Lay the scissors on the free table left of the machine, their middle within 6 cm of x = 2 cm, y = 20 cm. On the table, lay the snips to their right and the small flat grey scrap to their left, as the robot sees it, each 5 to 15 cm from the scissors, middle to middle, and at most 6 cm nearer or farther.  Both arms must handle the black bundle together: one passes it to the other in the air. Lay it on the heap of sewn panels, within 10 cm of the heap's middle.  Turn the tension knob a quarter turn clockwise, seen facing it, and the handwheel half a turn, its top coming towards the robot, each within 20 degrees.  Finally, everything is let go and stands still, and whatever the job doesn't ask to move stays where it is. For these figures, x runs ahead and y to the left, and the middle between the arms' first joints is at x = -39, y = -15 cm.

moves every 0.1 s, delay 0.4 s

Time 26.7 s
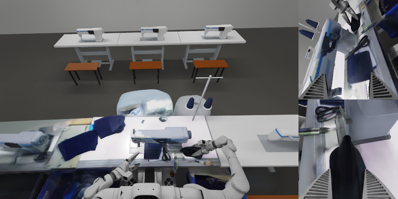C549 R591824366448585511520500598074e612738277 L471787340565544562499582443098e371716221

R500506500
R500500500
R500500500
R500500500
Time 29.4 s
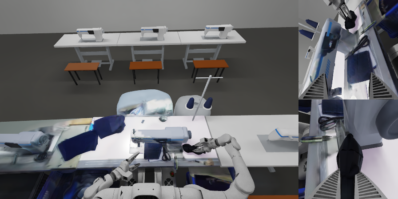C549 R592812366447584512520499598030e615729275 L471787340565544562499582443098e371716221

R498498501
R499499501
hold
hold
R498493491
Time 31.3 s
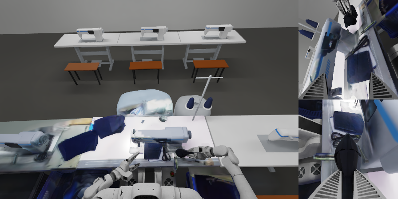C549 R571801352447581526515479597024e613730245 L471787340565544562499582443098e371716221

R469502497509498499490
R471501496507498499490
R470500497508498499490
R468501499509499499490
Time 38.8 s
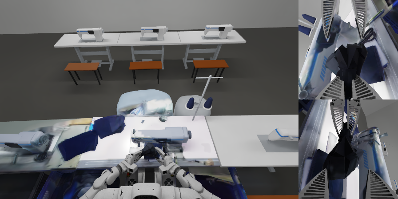C549 R503791352443544570500416554091e607733229 L477796354564544563499583444014e367730240

R514506497495511507500 L473502494495501499490
R511507499495512508500 L469501497495500499490
R510504502496511507500 L473501498496500500490
R511504503496511507492 L472500498495501500490
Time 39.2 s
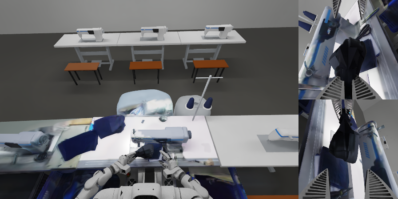C549 R513792345447545572511420559085e602725215 L463795351564546562499580441013e367722232

R511504503496512508492 L468499499495501499490
R510503503497510507500 L472501499496500499490
R510503503497510507500 L472500499495500500490
R511505503496512508500e481508487 L469499500495501500490
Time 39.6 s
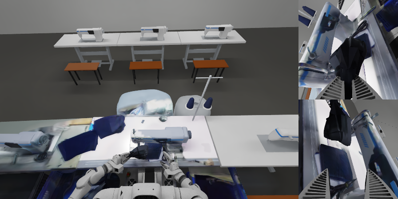C549 R517794344453545576528426561083e597725209 L450795351564550558499576435013e367717230

R511504503496511507500e482508488 L473500500496501500490
R511503504496511507493 L472500501495500500490
R511504503496512508493 L468499501495500499490
R510503503497511507500 L472500501496500500490
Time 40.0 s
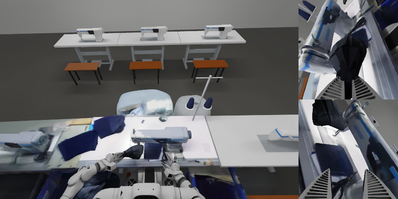C549 R521796344460544580544432559077e592726205 L437795352564554555500572430013e366714230

R510504502497511507500 L472499504495499500490
R510505502496512508500 L469498506494498498490
R509504503496510507500 L472499506495498499490
R510503503496510507493 L473499511495496499490
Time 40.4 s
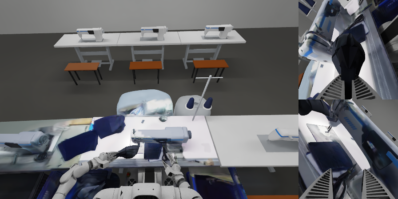C549 R525798345469546583559441555070e585729200 L424795352564557551500566425012e364711234

R510504502496512508493 L471499515494494497490
R509504502497511507500 L473499515495494498490
R510504503496511507500 L476500519494492497490
R511505502495513509500 L475499524492488495490
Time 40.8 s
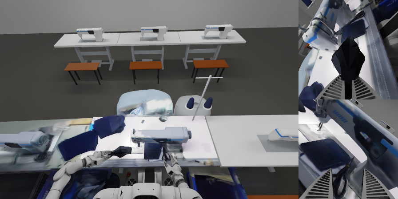C549 R528800346476547585571449549070e579731198 L413795354563560549503561421012e363709238

R509503502497510507500e475508495 L482501519494491497490
R510504502497511507492e472509496 L487501520494490497490
R512506502495514509492 L487500527493486495490
R514506503494516511493 L487501530492484495490
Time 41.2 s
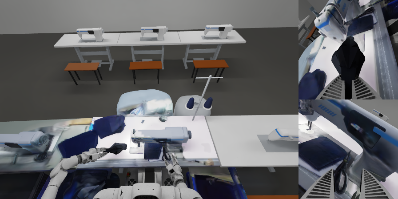C549 R532802346485551585584461538063e570734195 L401795362561562550517551416012e362708244

R514506503495517511500 L490500531493484495490
R514506503495517511494 L491500531493484494490
R514506503494516511500 L491500531493483494490
R515506503495516511494 L490501531492483495490e500503515
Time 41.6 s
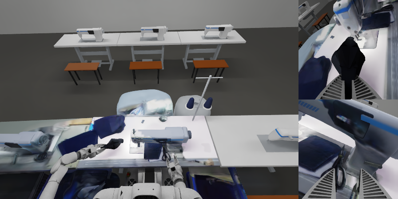C549 R537805346494555583593473525054e559738194 L394796371555564554535540416012e361706249

R514507504495516511500 L491501530492484495490e500503518
R513518504496513510495 L490494534494484495490
R513527506497510508500 L489497532494485495490
R509521504498506504500 L492499520496491497490
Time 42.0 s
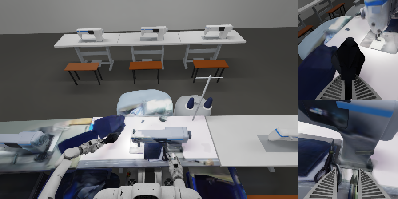C549 R543808347504561579599488504047e544745197 L389797383547566558558527423012e361705255

R503516504 L491498522496490498490
R502520504 L489500528494485496490e504493527
R501513503 L488503534493484496490e505497534
R499503502 L487497542495485497490
